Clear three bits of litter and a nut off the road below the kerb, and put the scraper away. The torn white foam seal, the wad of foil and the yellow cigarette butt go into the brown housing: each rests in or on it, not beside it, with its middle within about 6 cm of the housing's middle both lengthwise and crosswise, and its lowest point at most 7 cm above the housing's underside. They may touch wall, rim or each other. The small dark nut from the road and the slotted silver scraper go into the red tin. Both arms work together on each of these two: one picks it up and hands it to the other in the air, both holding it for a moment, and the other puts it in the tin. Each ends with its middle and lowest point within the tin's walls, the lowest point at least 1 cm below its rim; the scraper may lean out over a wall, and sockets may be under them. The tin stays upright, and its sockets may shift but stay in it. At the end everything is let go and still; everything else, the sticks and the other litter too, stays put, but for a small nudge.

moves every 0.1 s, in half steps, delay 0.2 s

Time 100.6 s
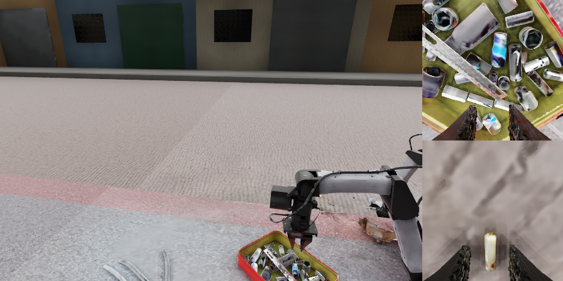C521 R744739544501600501595499531031 L568661412501600499599499484027

R502514504501498498489
R500514506501498498495
R500514506503500500495
R499514504503500500495
R499486504
R497458500
R486416488500504500495
R473376476502510501495
R457336461503520500495
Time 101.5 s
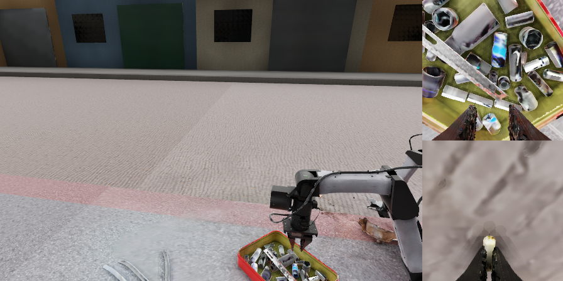C521 R744739544501600500595499531006 L568661412501600499599499484027

R440320456504526501494
R436324439502530501494
R441336425497534500495
R447342412493536499494
R449342409491538498494
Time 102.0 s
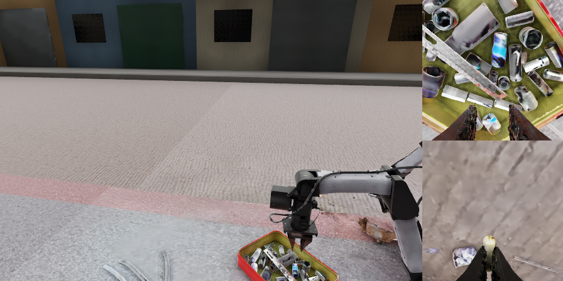C521 R734713538500600504598500522006 L568661412501600499599499484027

R448344402491538498494
R445346402494540498494
R432356399497542497494
R424368392498544499494
R419398380498544499494
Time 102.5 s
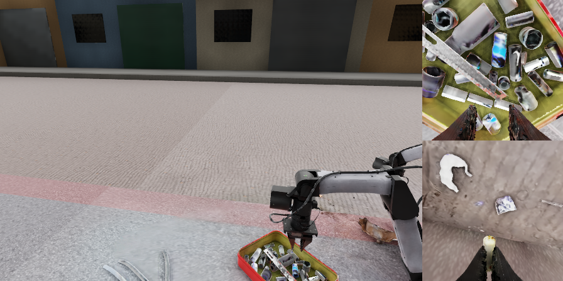C521 R721687523500600501600500504006 L568661412501600499599499484027

R418420371498546499494
R414444370500548497494
R410454375501548498494
R409462382504550501494
R410468387504550501494
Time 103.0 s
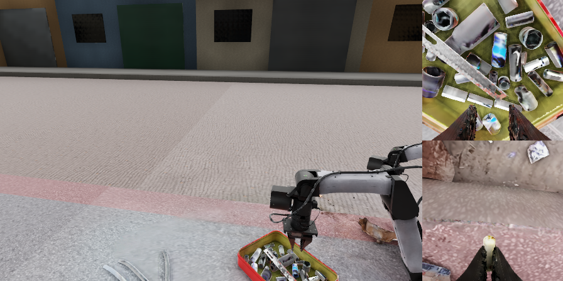C521 R701676499502600498599498487006 L568661412501600499599499484027

R422476401503546500494
R431482411501544498494
R454482434501538498494
R467480450501530498494
R487478473501522498494
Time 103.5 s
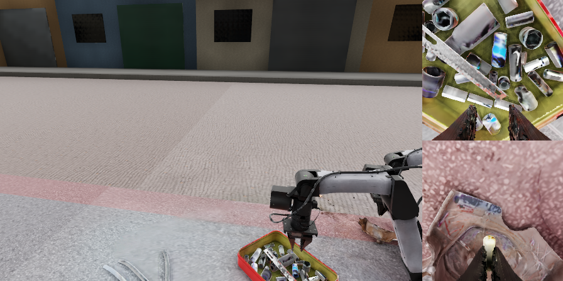C521 R681674477501600499595499469006 L568661412501600499599499484027

R500478487501516498494
R509478492501510498494
R510478495501506498494
R510478495
R510478495
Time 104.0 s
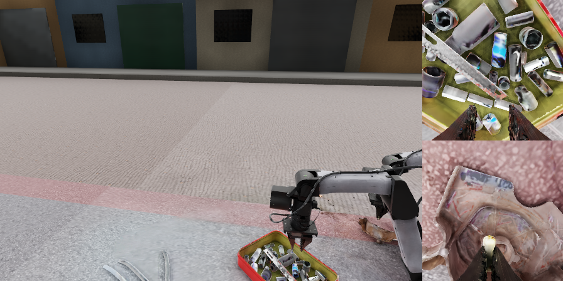C521 R677675473500600500591500459006 L568661412501600499599499484027

R508480494
R505482497
R504484498
R500486503
R499488504
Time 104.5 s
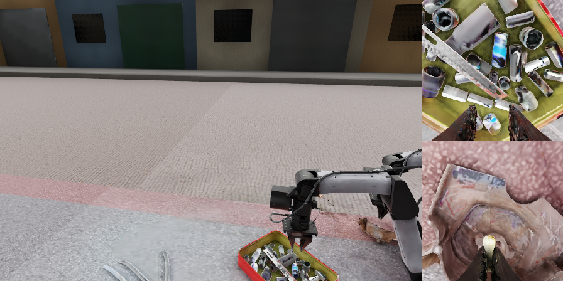C521 R678674472503600499591497458006 L568661412500600499599499484027

R497490503
R497494503
hold
hold
hold
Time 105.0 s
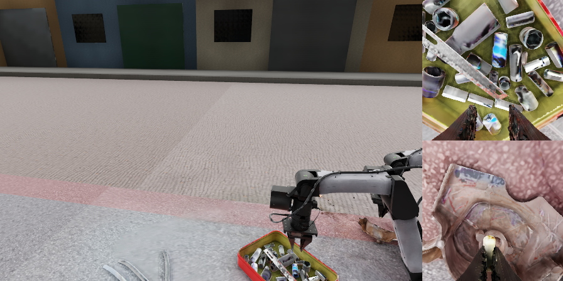C521 R678672472501600500591499458006 L568661412500600499599499484027

hold
R500522500
R500542500
R500558500
R500572500
R497570500
R494568500
R494564500
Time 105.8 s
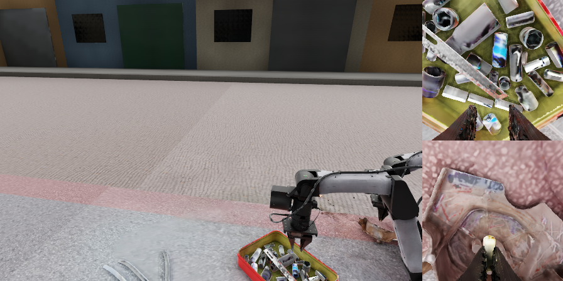C521 R679677472501600500591499458006 L568661412500600499599499484027

R494560500
R498556499
R501552498
R504548498497498495494
R505544497498498493494
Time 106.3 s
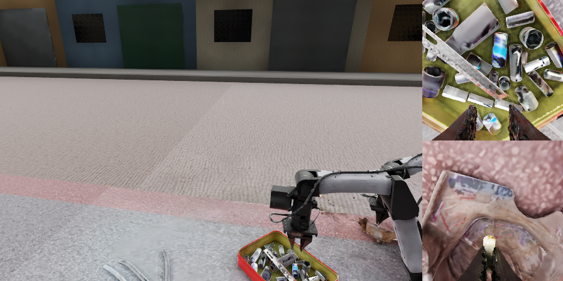C521 R678681473498600501591502458006 L568661412500600499599499484027

R508542497498498493494
R508542497497498492494
R508542497497498492514
R508534497498498493513
R503518497498500499511
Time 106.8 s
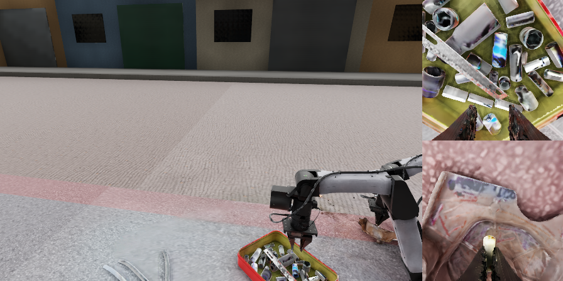C521 R678683473499600501591501458007 L568661412500600499599499484027

R498504499
hold
hold
hold
hold
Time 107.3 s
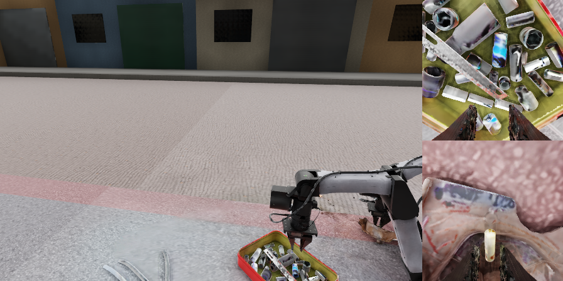C521 R678687473501600500591500458018 L568661412500600499599499484027

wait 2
R503474497
R501448498
R504412501
R503380505
R530384536500488503540
R561406564500478500540
R595446595498468496533
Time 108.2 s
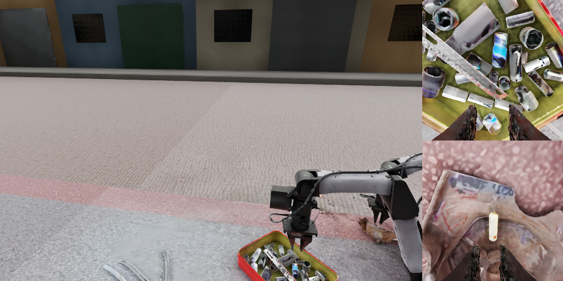C521 R677679473500600500591500458028 L568661412500600499599499484027

R604472612498462496514
R609490613498454496507
R609496610498448496500
R604504606500444500500
R603510605502442501500
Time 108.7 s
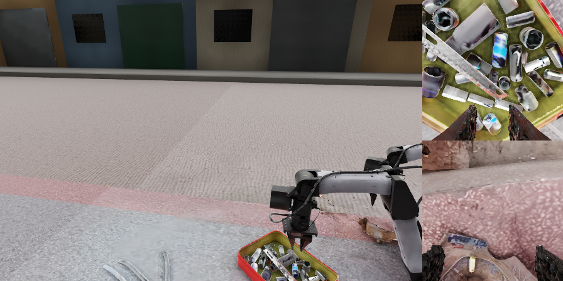C521 R691672491501600500595499468070 L568661412500600499599499484027

R599536591502438504500
R590558583505436507500
R578592557505436507500
R566612543506438508500
R553628530508440507500
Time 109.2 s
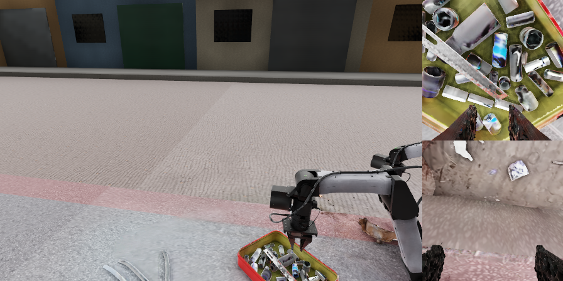C521 R716681511503600497600497498070 L568661412500600499599499484027

R546634526509444508500
R533634529512452510500
R527634534514458512500
R511620539516470512500
R500608543516480512500
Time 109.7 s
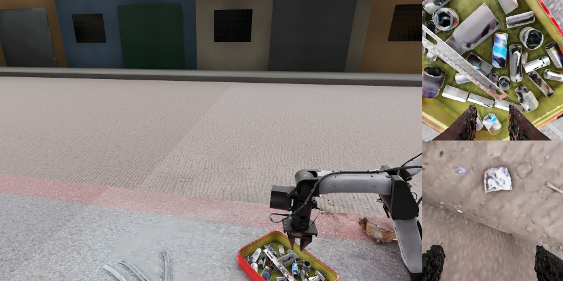C521 R730708509505600492596497529070 L568661412500600499599499484027

R489580543518488510500
R487562542516494509500
R490534533513498509500
R492516528510500506500
R496506520508500507500
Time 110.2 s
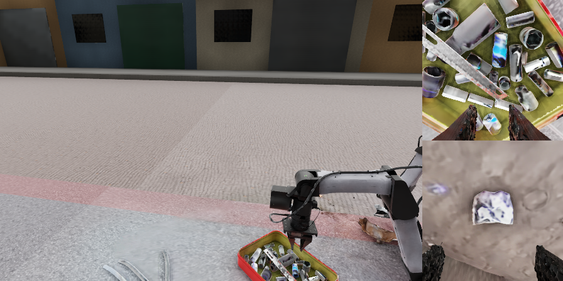C521 R732726511504600496592498539070 L568661412500600499599499484027

R498504514505500504500
R499504510
R502504507
R502502507
R502502504
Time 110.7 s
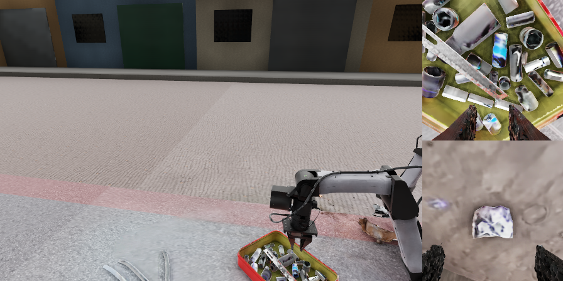C521 R731728514502600500592498539070 L568661412500600499599499484027

hold
hold
hold
hold
hold
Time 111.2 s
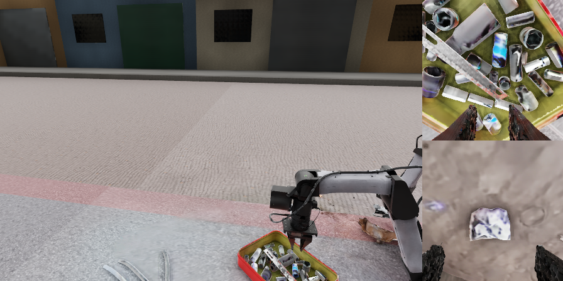C521 R731728514501600500592499539070 L568661412500600499599499484027

R500516503502508501500
R499532504503514500500
R499542504503514500500
R499540507504512501500
R497530513506510502500
R495524515506508502500
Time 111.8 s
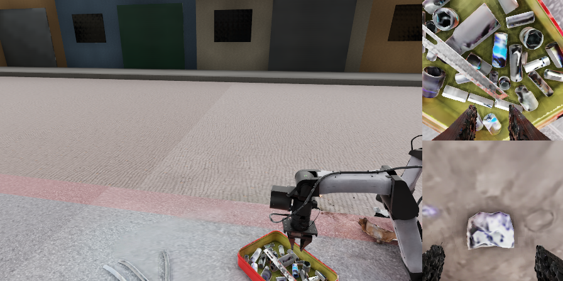C521 R732733513502600499593499537070 L568661412500600499599499484027

R495516515506508502500
R494510513504506501500
R494504513504506501500
R494500513504506501500
R494500513504506501500
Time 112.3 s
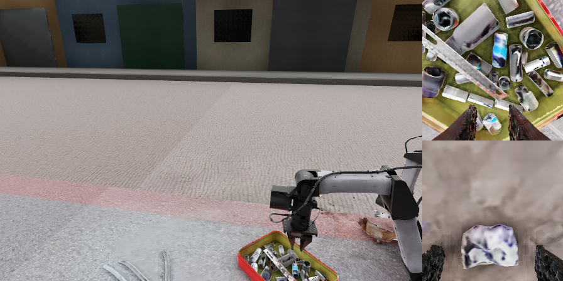C521 R732738513501600500593499535070 L568661412500600499599499484027

R495498512503506500500
R495498512
R496498510
R499500504
hold
